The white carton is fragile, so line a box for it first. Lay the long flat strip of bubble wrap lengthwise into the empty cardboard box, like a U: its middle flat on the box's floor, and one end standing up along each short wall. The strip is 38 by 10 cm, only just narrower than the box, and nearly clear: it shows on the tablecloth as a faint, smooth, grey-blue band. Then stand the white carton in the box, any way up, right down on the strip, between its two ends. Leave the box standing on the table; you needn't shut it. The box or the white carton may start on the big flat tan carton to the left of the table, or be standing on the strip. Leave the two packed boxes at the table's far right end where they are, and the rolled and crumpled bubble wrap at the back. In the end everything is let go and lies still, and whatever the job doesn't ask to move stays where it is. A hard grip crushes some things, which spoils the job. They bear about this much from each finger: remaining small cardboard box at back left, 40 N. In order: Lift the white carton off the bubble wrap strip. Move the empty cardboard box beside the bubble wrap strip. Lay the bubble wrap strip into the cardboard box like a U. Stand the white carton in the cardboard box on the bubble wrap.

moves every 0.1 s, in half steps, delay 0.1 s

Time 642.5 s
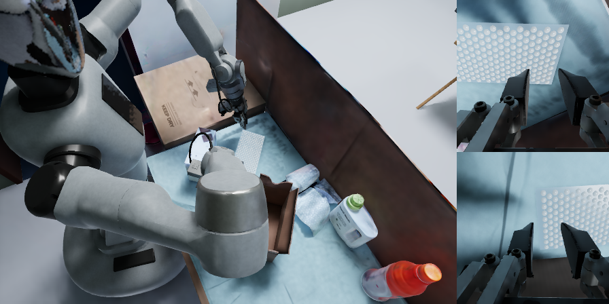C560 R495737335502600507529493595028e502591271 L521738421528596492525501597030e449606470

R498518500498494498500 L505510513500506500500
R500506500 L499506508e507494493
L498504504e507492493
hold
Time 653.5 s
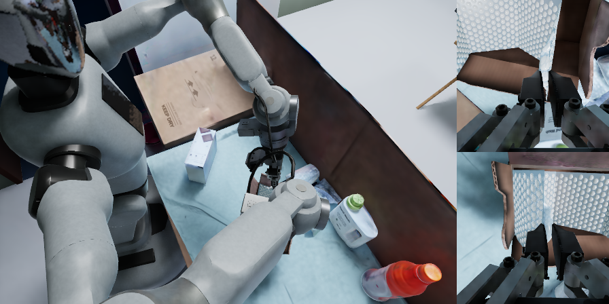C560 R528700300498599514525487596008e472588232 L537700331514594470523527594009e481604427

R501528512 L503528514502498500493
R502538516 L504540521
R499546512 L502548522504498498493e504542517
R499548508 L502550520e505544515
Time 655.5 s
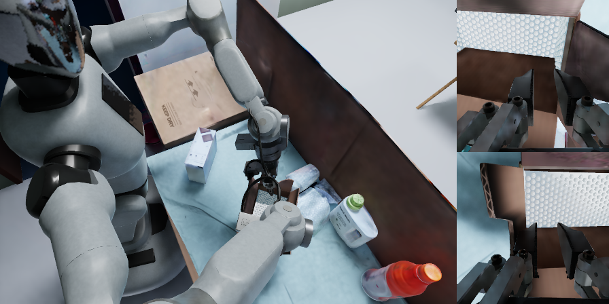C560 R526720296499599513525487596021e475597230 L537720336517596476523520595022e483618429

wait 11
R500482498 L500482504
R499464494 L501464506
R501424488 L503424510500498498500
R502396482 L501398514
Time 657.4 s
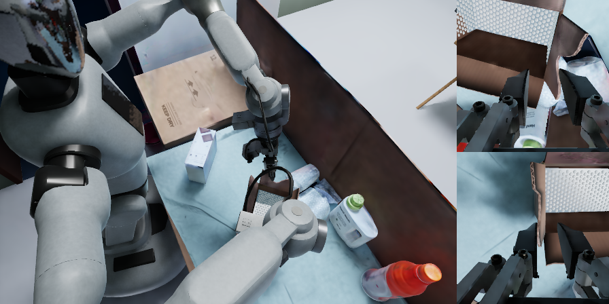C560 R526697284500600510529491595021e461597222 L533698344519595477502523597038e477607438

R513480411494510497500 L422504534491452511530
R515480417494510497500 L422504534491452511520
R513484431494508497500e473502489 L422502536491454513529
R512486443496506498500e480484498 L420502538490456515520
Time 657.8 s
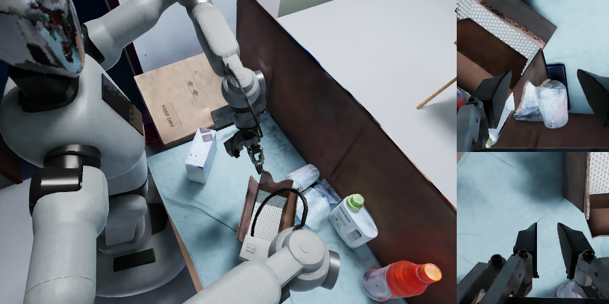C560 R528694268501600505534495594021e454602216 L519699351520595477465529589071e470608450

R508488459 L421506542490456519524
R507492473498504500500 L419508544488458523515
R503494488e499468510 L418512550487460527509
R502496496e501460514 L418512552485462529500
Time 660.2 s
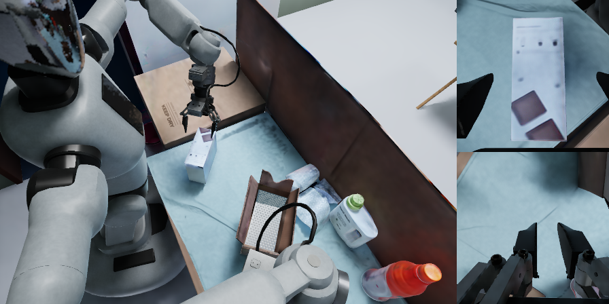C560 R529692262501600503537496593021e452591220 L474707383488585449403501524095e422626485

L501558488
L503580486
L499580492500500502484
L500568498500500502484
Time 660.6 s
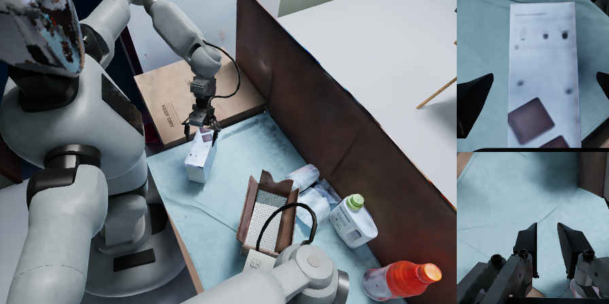C560 R529692262501600503537496593021e452591220 L474720380488585449403501525091e426629484

L502538502500500502465
L500514502502500502473e515488495
L504502500500500500482e510484497
L502502500500500500487
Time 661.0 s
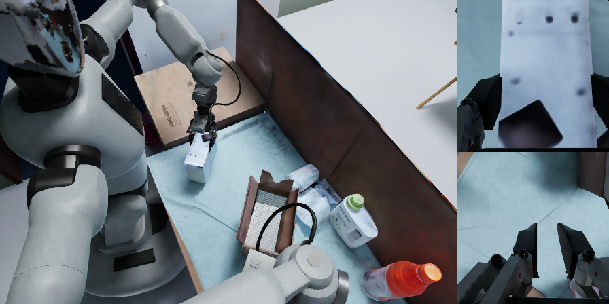C560 R529692262501600503537496593021e452591220 L474725381487585449403500525069e429630483

L502502502500500500488
L502500502500500500488
hold
L500488500
L500472500
L505438492
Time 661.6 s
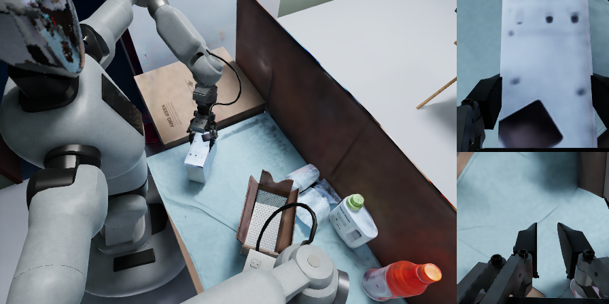C560 R529692262501600503537496593021e452591220 L474724381486585450403499524068e429628483

L510412485
L528406463
L540410448
L549412437
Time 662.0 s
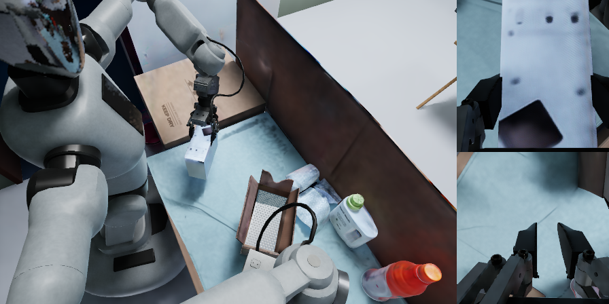C560 R529692262501600503537496593021e452591220 L477707374486585449403499524068e433623481

L557414440
L557414438
L557414438500502496490
L557414438e564440448
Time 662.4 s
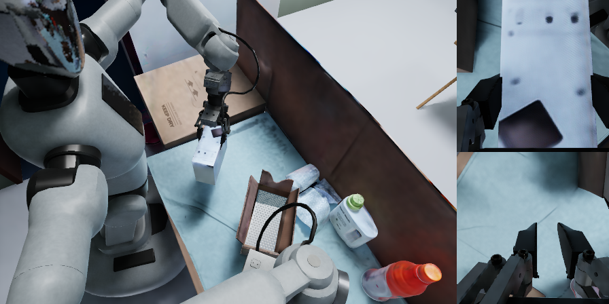C560 R529692262501600503537496593021e452591220 L488691362486585450403499525068e447616473

L559416436e558436444
L565428436
L565436434
L568444429
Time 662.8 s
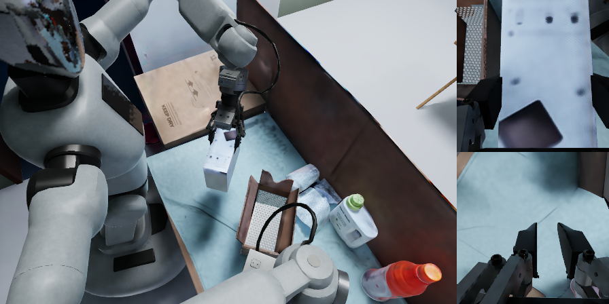C560 R529692262501600503537496593021e452591220 L498677349486586450403499526068e460606460

L572450427498500498490e553452419
L576462424e554454411
L584472424
L585484422498500500490
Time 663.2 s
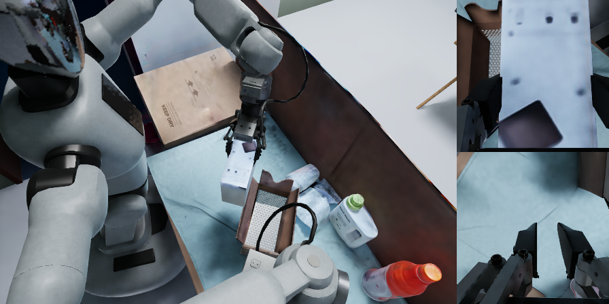C560 R529692262501600503537496593021e452591220 L512671333486586451404500527068e471600444

L583488418
L578490428
L571488435e531500413
L553490457e519498438
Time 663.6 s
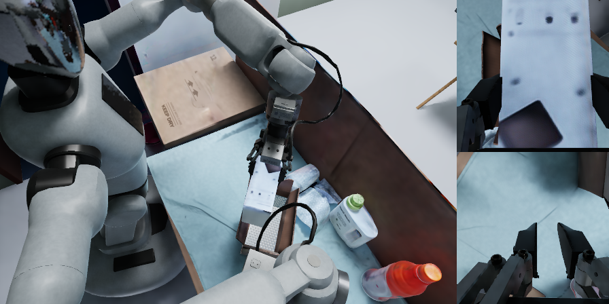C560 R529692262501600503537496593021e452591220 L526670318485586450404500528068e480600427

L535490473
L517490490
L507492495
L500494498
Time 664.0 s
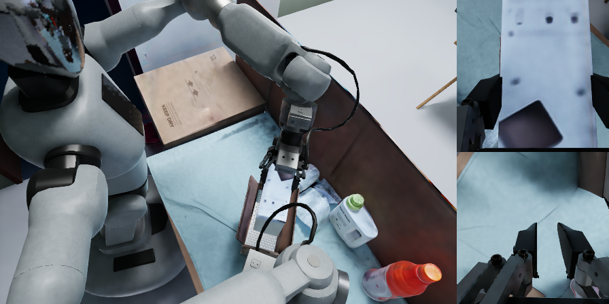C560 R529692262501600503537496593021e452591220 L531670315486586450404500526068e482600420

L500496498
L498496498
L498496498
L498496498
L498496498
L498496498
L498496498
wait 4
L500512500
L500522500
L500550500
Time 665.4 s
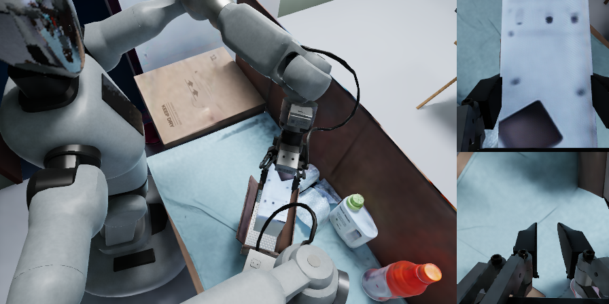C560 R529692262501600503537496593021e452591220 L531670314486585449404500527068e482602420

L502572504
L499586506
L500586504
L500586502
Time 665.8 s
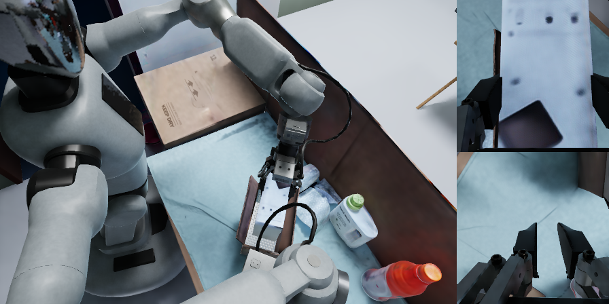C560 R529692262501600503537496593021e452591220 L531685314486585449404500527068e484609421

L498588502e512562503
L498588502e510566503
L496584500
L500582500
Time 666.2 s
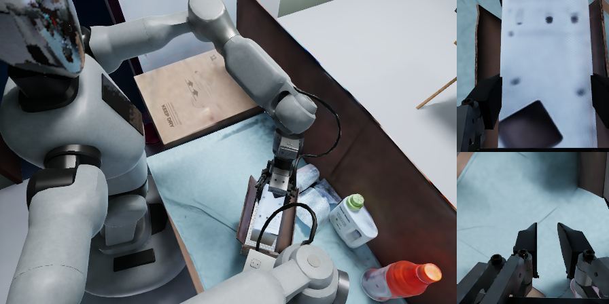C560 R529692262501600503537496593021e452591220 L530702314486585449404500527068e486620421

L502586502
L500584502e503560492
L500580504e501560494
L500554500
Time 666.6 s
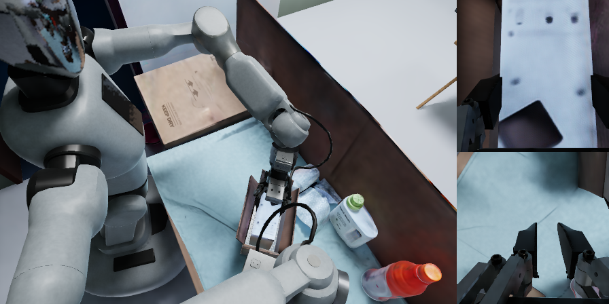C560 R529692262501600503537496593021e452591220 L530719315486585450404500527068e486629420

L502534500
L502520500
L500516502
L502510500
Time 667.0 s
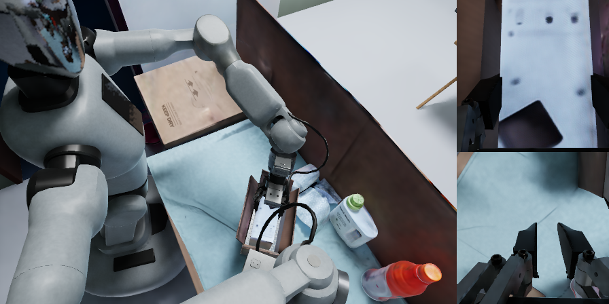C560 R529692262501600503537496593021e452591220 L531723315486585449404500527068e486633419

L502508500
L500506502
L500506502
L500506502
L500504502
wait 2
L500502502500502500520
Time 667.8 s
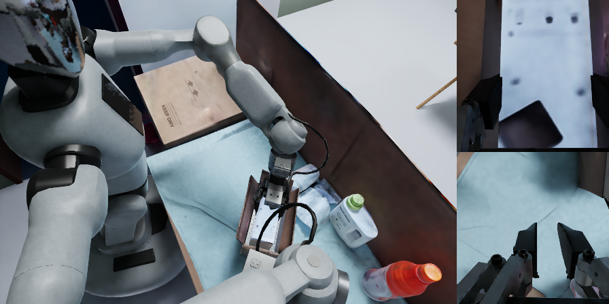C560 R529692262501600503537496593021e452591220 L531723314486585449404500527068e486633419

L500502502500502500520
L500502502502500500516
L498500500500500500505
hold
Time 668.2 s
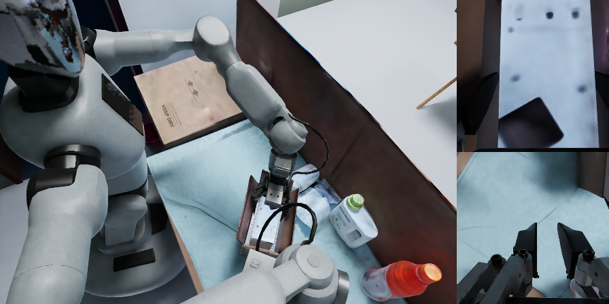C560 R529692262501600503537496593021e452591220 L531724315486585450404500527087e486633419

hold
hold
L500496500
L500492500
L500464500
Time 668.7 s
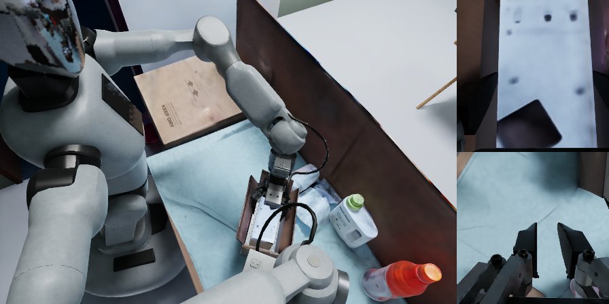C560 R529692262501600503537496593021e452591220 L531723315486585449404500527087e486632419

L502436500
L504410498
L500402498
L500398500
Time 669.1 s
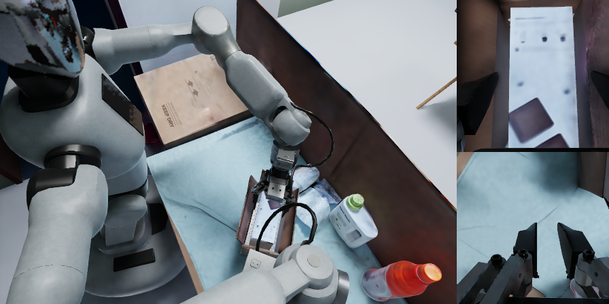C560 R529692262501600503537496593021e452591220 L531707315486585449404500527087e486625421

L500400500
L501412514e492464515
L501422526e490470523
L503448526
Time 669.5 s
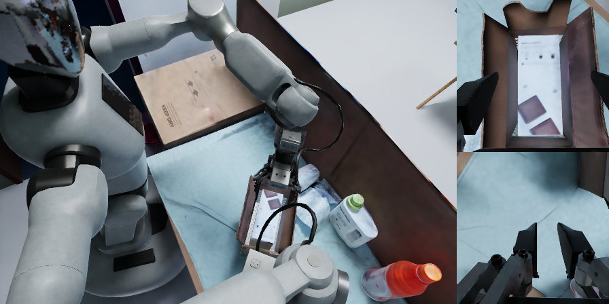C560 R529692262501600503537496593021e452591220 L531689317486585449404500527087e485617424

L500466518
L497488508
L500496504
hold
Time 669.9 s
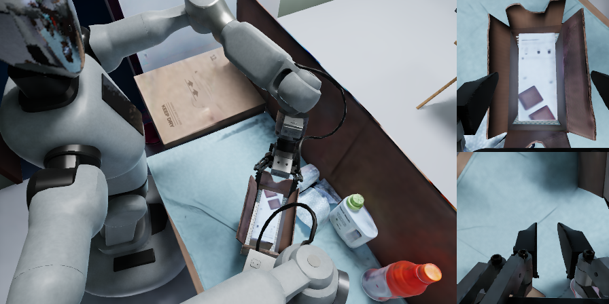C560 R529692262501600503537496593021e452591220 L531685320486585449404501527087e484615426

hold
hold
hold
hold
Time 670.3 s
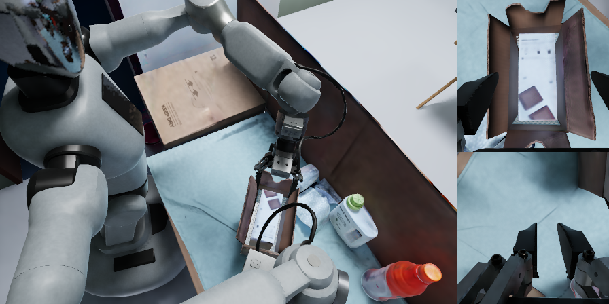C560 R529692262501600503537496593021e452591220 L531685320486585449404500527087e484615426

hold
hold
hold
hold
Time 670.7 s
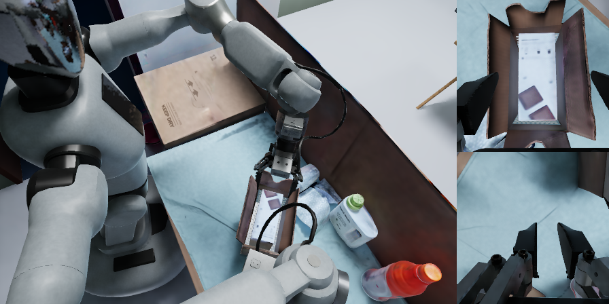C560 R529692262501600503537496593021e452591220 L531685320486585449404500527087e483615426

hold
hold
hold
hold
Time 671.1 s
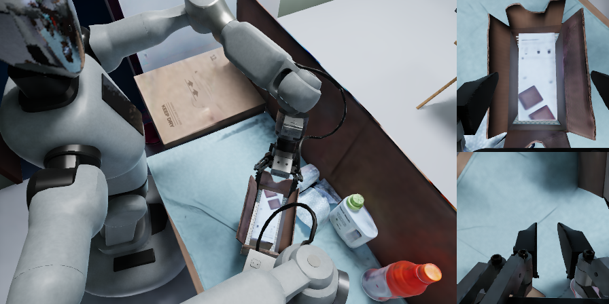C560 R529692262501600503537496593021e452591220 L531685320486585449404500527087e483615426

done
